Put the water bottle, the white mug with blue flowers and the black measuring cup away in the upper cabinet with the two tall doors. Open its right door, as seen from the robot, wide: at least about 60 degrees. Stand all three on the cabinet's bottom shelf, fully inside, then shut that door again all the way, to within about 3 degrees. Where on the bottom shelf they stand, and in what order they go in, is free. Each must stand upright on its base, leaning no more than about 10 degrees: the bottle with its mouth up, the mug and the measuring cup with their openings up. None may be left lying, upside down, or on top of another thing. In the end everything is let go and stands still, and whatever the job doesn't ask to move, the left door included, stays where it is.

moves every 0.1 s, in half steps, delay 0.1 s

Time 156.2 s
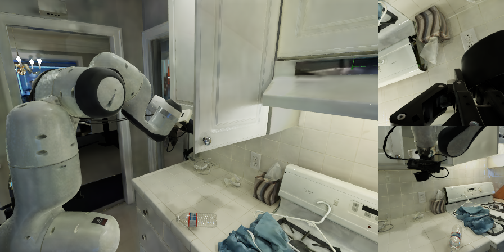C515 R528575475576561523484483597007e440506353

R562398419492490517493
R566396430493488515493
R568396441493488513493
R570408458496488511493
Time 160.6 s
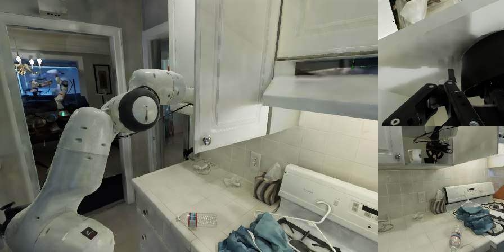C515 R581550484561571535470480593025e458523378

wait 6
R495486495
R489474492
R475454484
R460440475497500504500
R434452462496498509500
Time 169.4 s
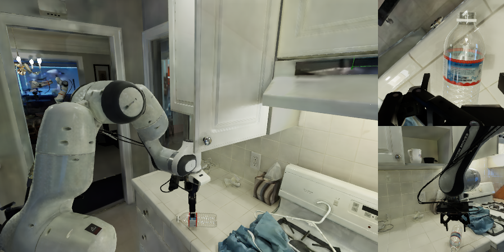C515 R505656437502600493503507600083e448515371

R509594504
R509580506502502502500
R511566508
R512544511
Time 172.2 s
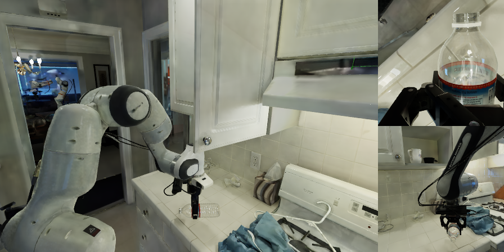C515 R508659440500600496503504600061e450517374

R486484477494504499490
R488484481
R489484485
R494488491
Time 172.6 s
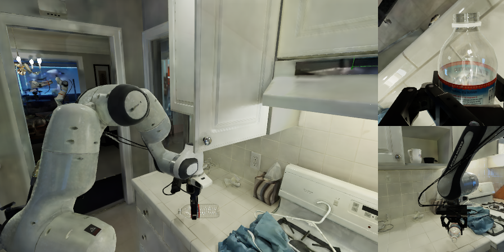C515 R507658438501600493504507600061e449516373

R497492495
hold
hold
R502504502
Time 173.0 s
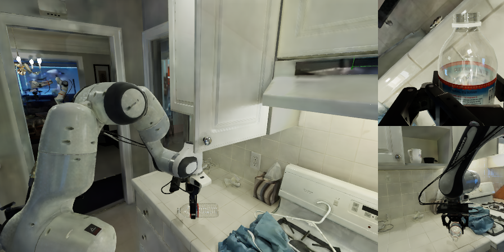C515 R506656437501600494505506600061e448515371

R502504502
R504504503
R504504503
R504504503
R504504503
R504504503
R504504503
R504504503
R504504503
R504504503
R503504505
R503502505
R503500505
R503500505
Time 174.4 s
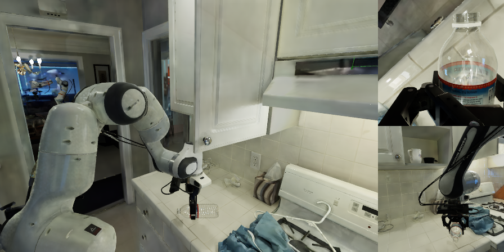C515 R506657436501600493505507600061e448515371

R503500505
hold
hold
hold
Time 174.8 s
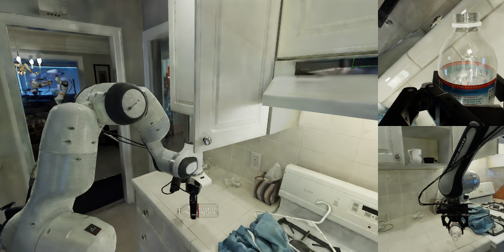C515 R506657437501600493505507600061e449515372

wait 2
R502488498496494499490
R507478495492488500490
R512458490482478498490
R515440485474470499490
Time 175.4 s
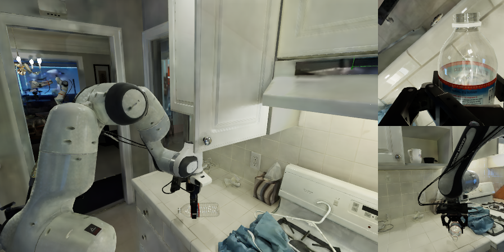C515 R507656437502600491502509600061e449515372

R520424482467464499490
R521412480465462499490
R521406478464460498490
R521404476464458498490
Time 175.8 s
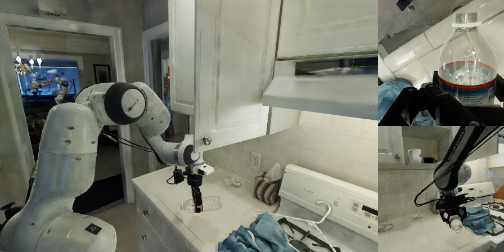C515 R511648436506597477486524596061e448515372

R521406476464458498490
R521408476464458498490
R521408476464458498490
R521408476462458498490
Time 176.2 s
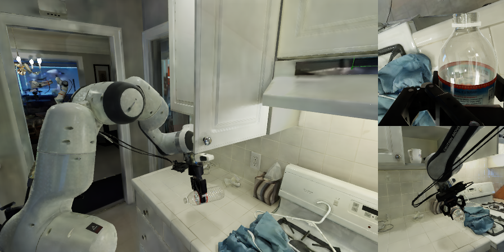C515 R515635433515591461467541585061e447515372

R521408476462458498490
R521408478462458498490
R523408480461458500490
R522406482461458500490
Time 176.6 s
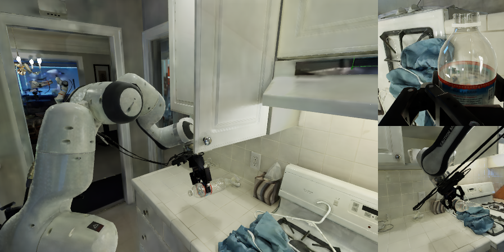C515 R519623430526582449452557567061e445515372

R524402485461460500490
R525398489461460500490
R528390496461460502490
R531384498461460502490
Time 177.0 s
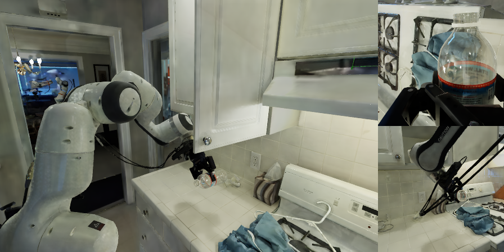C515 R524610429539571441442569544061e444515373

R536376505461460502490
R539372508458462504490
R542366515458462504490
R543362519458464504490
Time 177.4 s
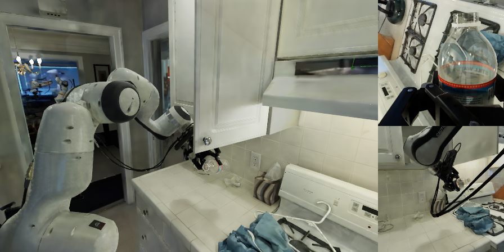C515 R531593430552558437437575517061e443515373

R546360522456464503490
R546360524456464503490
R529402516469476504490
R512444509481488504490
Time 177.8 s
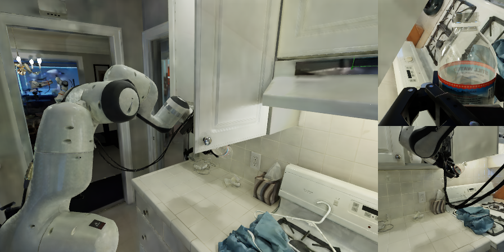C515 R539574434563545437436576490061e442515373

R499476504489494504490
R496488501491498502490
R496492501494498501490
R496492501494498501490
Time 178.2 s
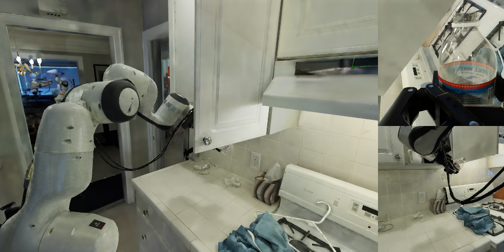C515 R540569434565543437436575484061e442515373

R496492501
R496494501
hold
hold
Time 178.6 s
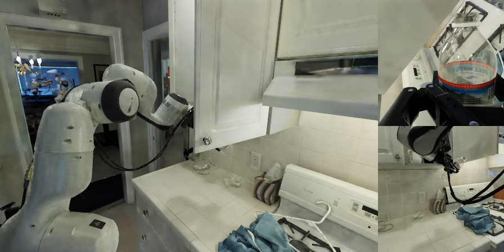C515 R540569434566542437436574482061e442515374

hold
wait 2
R519462508488490499490
R536420516475480501490
R548388522467472501490
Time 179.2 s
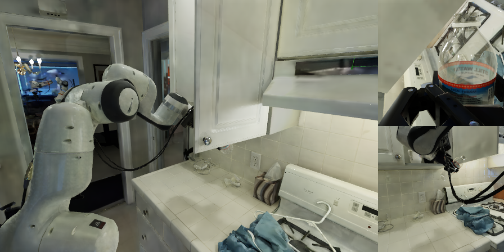C515 R541566435568539437436574478061e442515374

R554376526465468501490
R556374526463466502490
R558376526463466502490
R561386529462464504490
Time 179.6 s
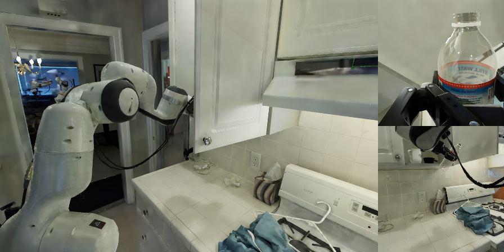C515 R548547439577526442442567454061e442515373

R567394532462462504490
R572410536462462504490
R575424540462462504490
R578442545462462504490
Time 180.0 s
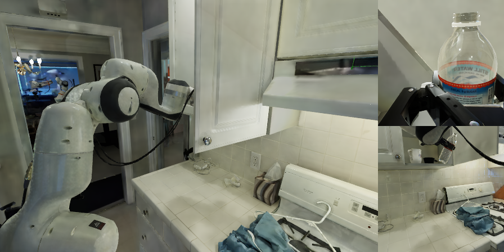C515 R558530444586515451452555432061e443514372

R580456549462462504490
R560474537472472504490
R563486542473472502490
R569494553471470502490
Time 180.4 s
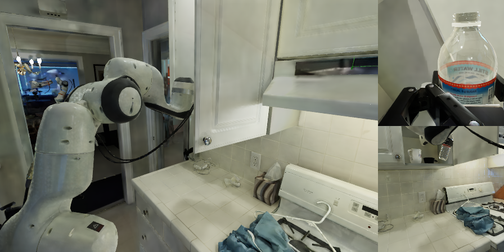C515 R568522450593508463463540416061e446514372

R559500549477474503490
R567502551475474503490
R574502556471472502490
R561500550477478501490
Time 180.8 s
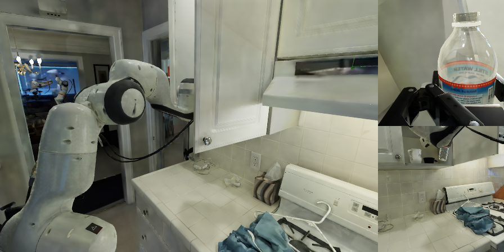C515 R576521456596504474474527407061e448516373

R563504548478478499490
R559506549478478499490
R552506546482480500490
R547510540484482501490
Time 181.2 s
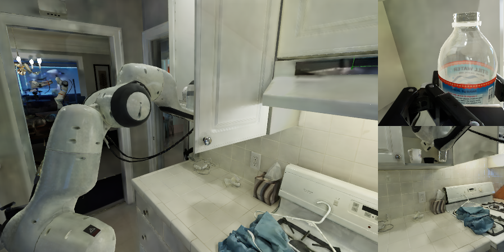C515 R584522462599501483483515403061e452518375

R541512537487484501490
R538514534490484500490
R529510527494488501490
R522514521498490502490
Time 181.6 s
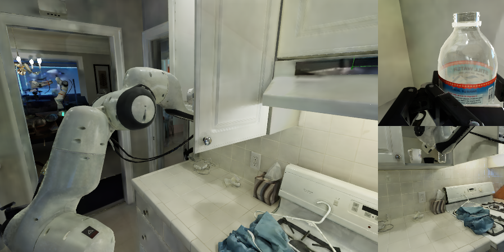C515 R589523466599500489489507401061e455521377

R517516516500492502490
R513520515500492502490
R512522513502492500490
R512522513502494500490
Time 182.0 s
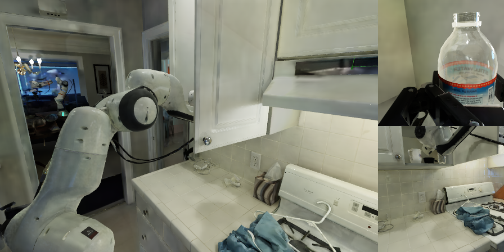C515 R591525467599500490490505401061e456522378

R512524511504494501490
R511520508506494501490
R511520508505494503490
R511520506505494503490
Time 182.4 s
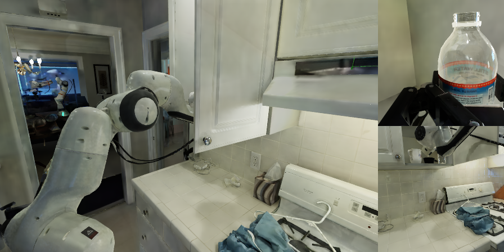C515 R591526468600499490490503401061e456523379

R511520506505494503490
R511520506505494503490
R511520508505494503490
R509520506505496503490
R505520505505496503490
R503520505
